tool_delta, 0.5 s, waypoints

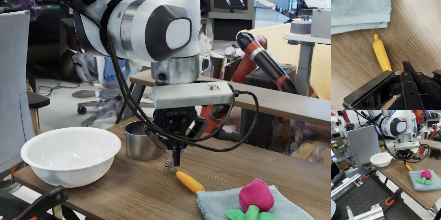R 20 384 729, 1 100 -1, -97 0 -24, 0. Camera 459, 0 36 93, 100 0 0

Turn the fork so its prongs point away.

R489468515499499477544
